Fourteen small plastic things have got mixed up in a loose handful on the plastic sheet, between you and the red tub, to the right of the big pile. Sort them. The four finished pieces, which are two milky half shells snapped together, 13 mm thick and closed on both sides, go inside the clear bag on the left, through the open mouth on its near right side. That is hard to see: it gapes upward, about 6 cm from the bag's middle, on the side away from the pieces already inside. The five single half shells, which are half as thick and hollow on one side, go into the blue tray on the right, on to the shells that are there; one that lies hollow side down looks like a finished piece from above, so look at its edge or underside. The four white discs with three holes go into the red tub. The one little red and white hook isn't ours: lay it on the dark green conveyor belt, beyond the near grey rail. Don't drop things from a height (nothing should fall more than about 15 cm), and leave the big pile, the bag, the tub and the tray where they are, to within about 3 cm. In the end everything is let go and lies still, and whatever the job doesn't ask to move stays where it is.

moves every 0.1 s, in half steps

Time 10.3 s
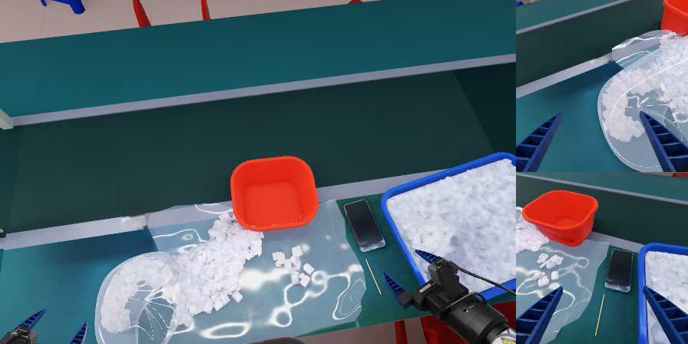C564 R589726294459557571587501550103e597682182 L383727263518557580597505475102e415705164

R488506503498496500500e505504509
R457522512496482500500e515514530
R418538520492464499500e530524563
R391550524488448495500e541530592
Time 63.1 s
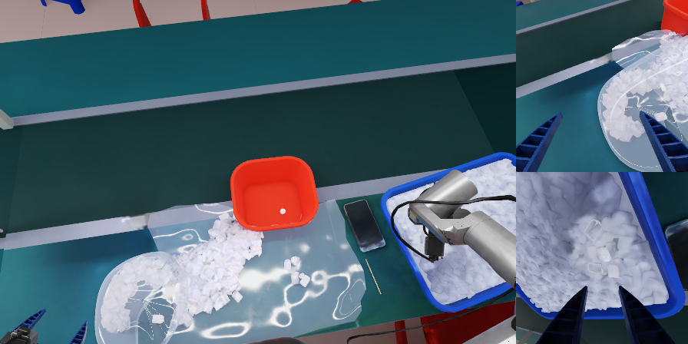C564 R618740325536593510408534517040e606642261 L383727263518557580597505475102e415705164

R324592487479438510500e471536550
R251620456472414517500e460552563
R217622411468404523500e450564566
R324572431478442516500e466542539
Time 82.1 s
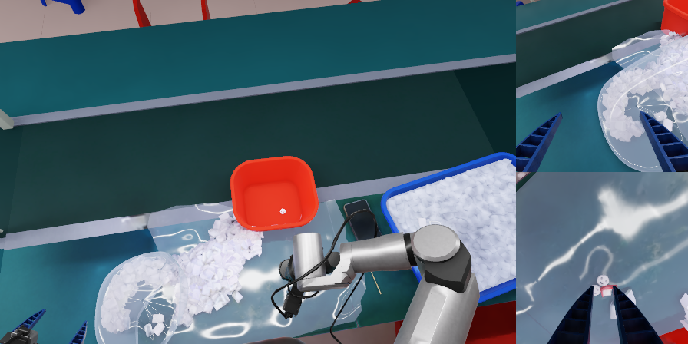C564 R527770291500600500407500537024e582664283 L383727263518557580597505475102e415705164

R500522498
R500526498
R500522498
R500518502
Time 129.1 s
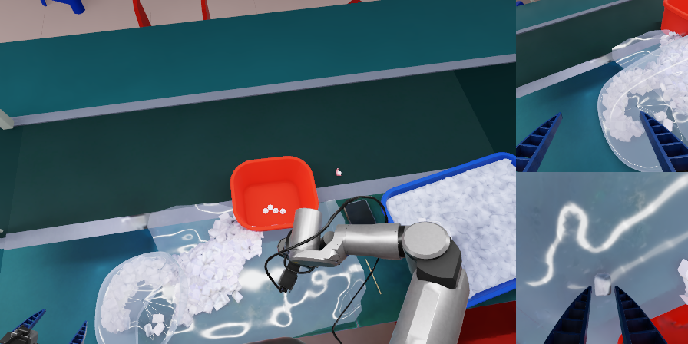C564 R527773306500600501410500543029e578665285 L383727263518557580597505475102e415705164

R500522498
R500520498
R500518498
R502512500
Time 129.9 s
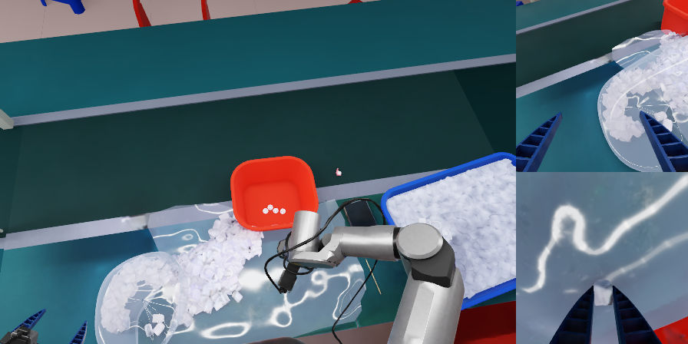C564 R527777306500600500410500543022e577668285 L383727263518557580597505475102e415705164

R500502498498500500479
R500502498500500500479
R492474495500496502490
R485444491502494504490
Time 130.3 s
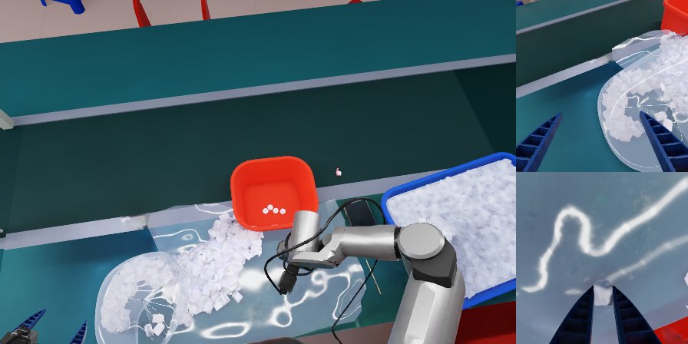C564 R526774304500600500409500542022e577666285 L383727263518557580597505475102e415705164

R453430484505486511490
R424434471506476517490
R411436463506472519490
R413436464508474519490
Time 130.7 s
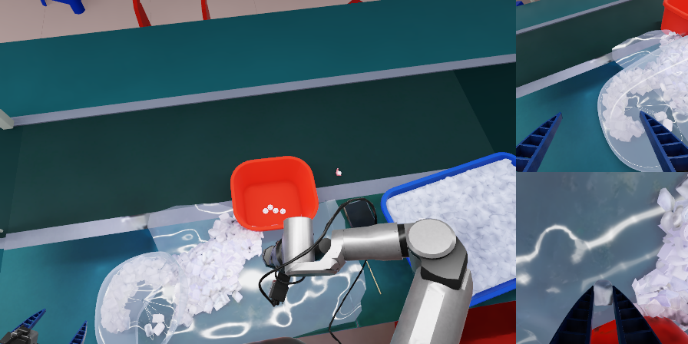C564 R514763299490600502405490529022e578661286 L383727263518557580597505475102e415705164

R411436463508472519490
R411438459506472519490
R409438461508472519490
R409438461508472519490
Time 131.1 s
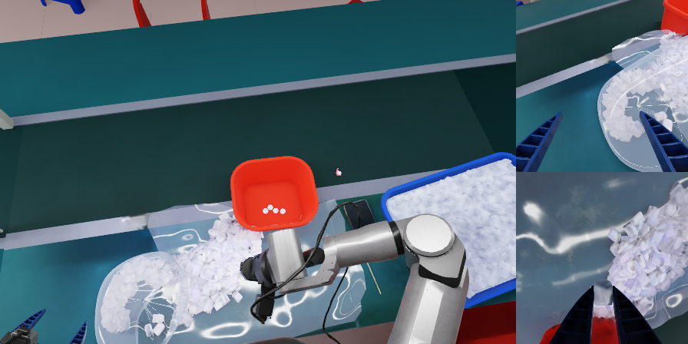C564 R496750291477597505403476510022e575658288 L383727263518557580597505475102e415705164

R409438459506472519490
R411438459506472519490
R411438459508472521490
R411438459508472521490
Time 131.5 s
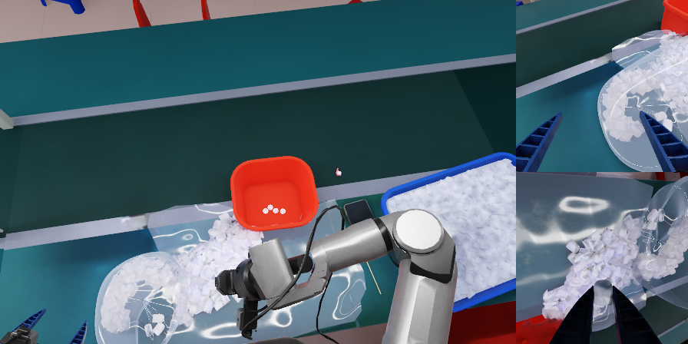C564 R476737282461592503408462488022e568655290 L383727263518557580597505475102e415705164

R446462475505484511490
R481486492502494502490
hold
hold
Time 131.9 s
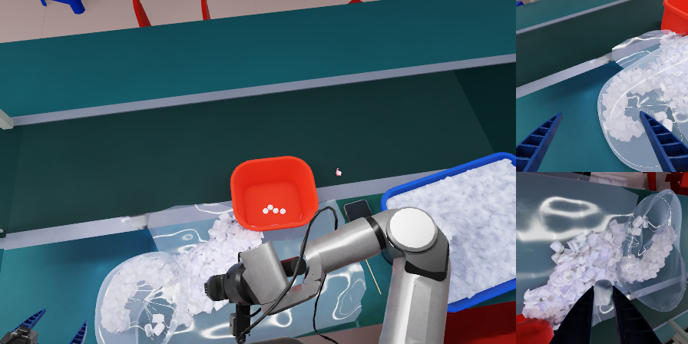C564 R472733280459591502410460483022e564655291 L383727263518557580597505475102e415705164

hold
hold
R488506499500496502490e494508501
R455522492501486508490e474532504
R414546480505474515490e449562505
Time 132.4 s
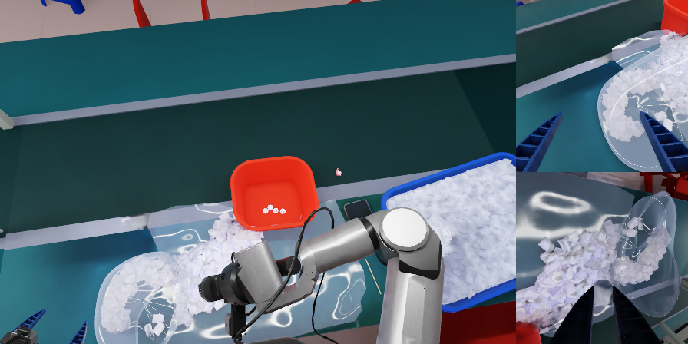C564 R465736279454589501414456475022e560659291 L383727263518557580597505475102e415705164

R385566461506466519490e428586499
R373576442508462523490e417598488
R372574426510460523490e416598476
R387564419510464521490e421588466
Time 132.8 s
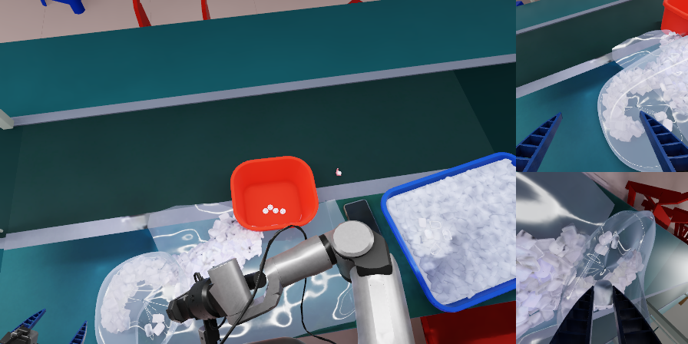C564 R439749268441580493433447448022e545676289 L383727263518557580597505475102e415705164

R408546427508472517490e437570466
R446530451505482511490e462544474
R478512478502494504490e485518489
R498506498
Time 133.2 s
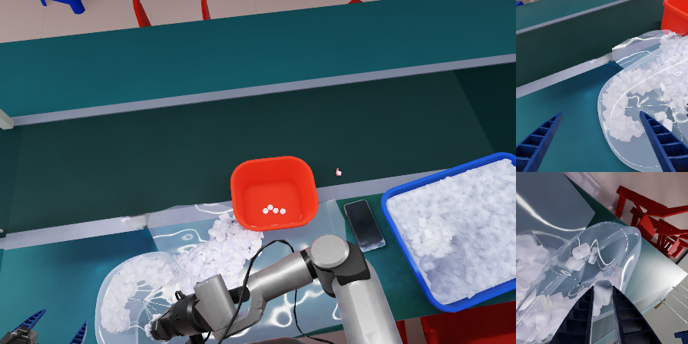C564 R429754260437577490443444440022e538684284 L383727263518557580597505475102e415705164

hold
hold
hold
R494510499
R486520497
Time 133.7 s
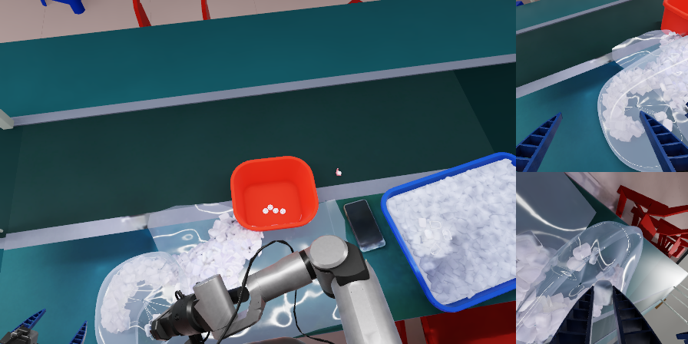C564 R429754260437577490443445440022e537685284 L383727263518557580597505475102e415705164

R480524494
R480524494
R480522496
R490514497
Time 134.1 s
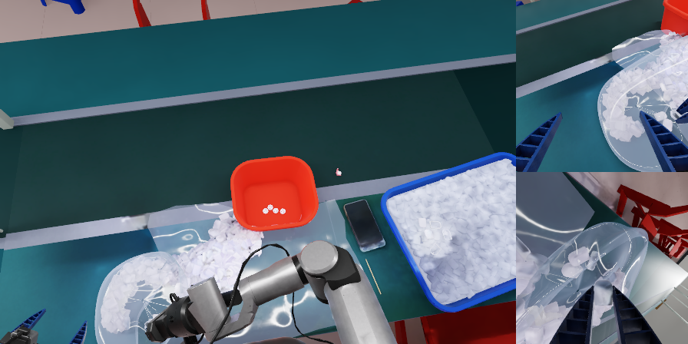C564 R424759259437577490443445440022e533687282 L383727263518557580597505475102e415705164

R498506500500500500514
R500502500500498500509
R500500500500498500507
hold
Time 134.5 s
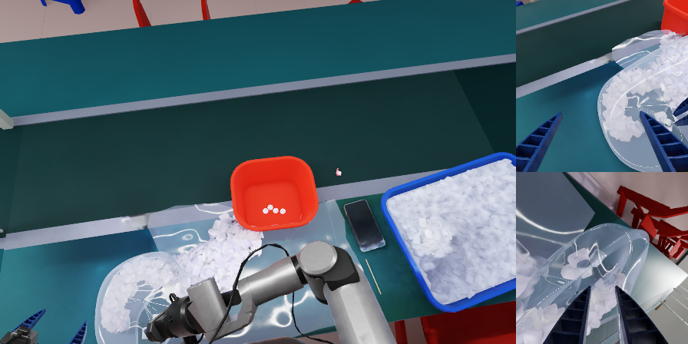C564 R424760259437577489443444439031e533687282 L383727263518557580597505475102e415705164

hold
hold
R514474503
R530450505
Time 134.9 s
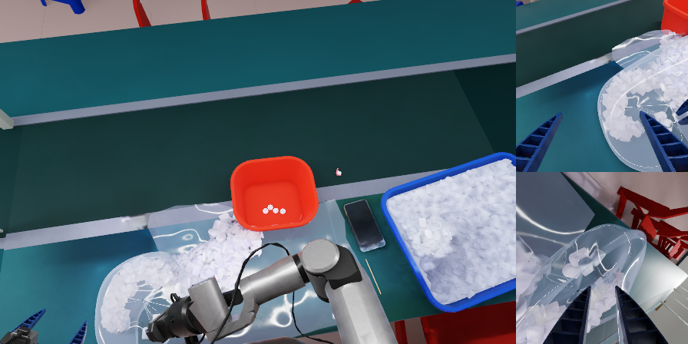C564 R426757259437577489443445439031e534685283 L383727263518557580597505475102e415705164

R524416506
R514396505
R502380504502500502540
R500378504502500502540
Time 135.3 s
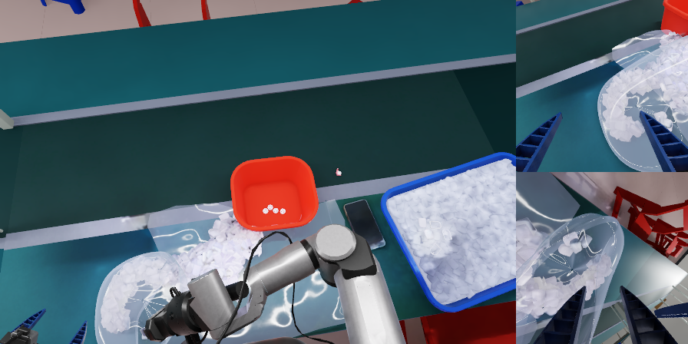C564 R429737259437577489442445440053e537675288 L383727263518557580597505475102e415705164

R496424502502498502540
R496474504502500502540
R502500500500500500527
R500500500500500500512
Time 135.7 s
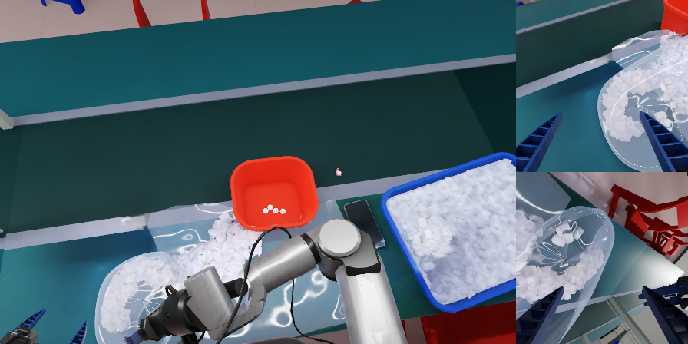C564 R429730259437577489443444439100e537670289 L383727263518557580597505475102e415705164

hold
hold
hold
hold
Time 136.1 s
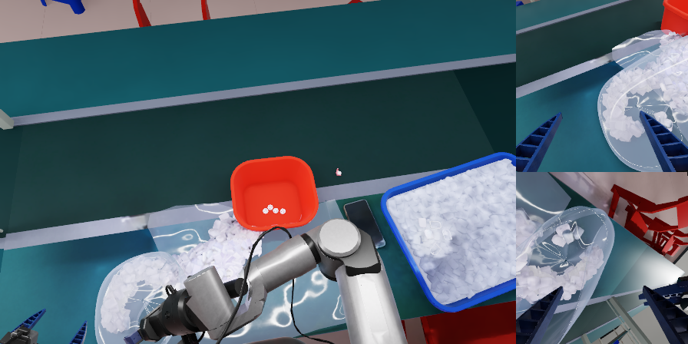C564 R429730260437577489443444439101e537670289 L383727263518557580597505475102e415705164

hold
hold
hold
hold
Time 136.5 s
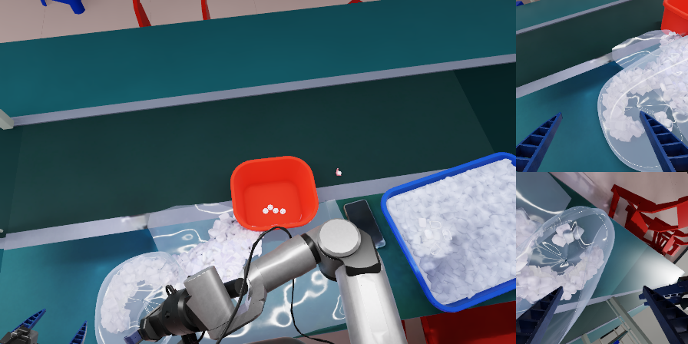C564 R429730260437577489443444439101e537670289 L383727263518557580597505475102e415705164

hold
hold
hold
hold
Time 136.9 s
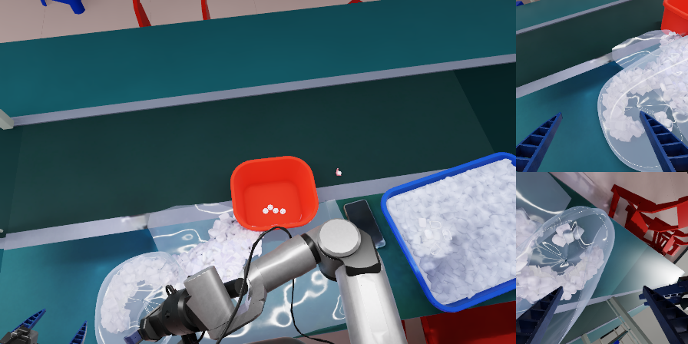C564 R429730260437577489443444439101e537670289 L383727263518557580597505475102e415705164

done
